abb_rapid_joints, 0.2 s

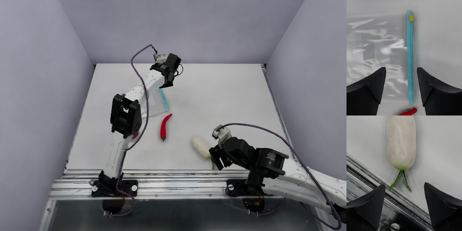R joints 61 38 32 -44 15 18, 122 -155 105, 52 41 -75, 62 -79 0, 64. L joints -29 134 125 -52 -33 -36, 511 111 113, 62 28 -73, 31 -95 -11, 51. Camera -117 43 856, 50 0 -86, -1 -100 0
T_ROB_R: MoveAbsJ [60.9,38.2,31.6,-44.0,14.7,17.8], vmax, fine, tool0;
T_ROB_R: g_MoveTo 64.0;
T_ROB_L: MoveAbsJ [-29.1,134.0,124.8,-51.8,-33.4,-35.6], vmax, fine, tool0;
T_ROB_L: g_MoveTo 51.1;

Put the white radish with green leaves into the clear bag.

T_ROB_R: g_MoveTo 63.9;
T_ROB_L: MoveAbsJ [-28.9,136.9,125.1,-53.6,-35.0,-36.6], vmax, fine, tool0;
T_ROB_L: g_MoveTo 49.9;
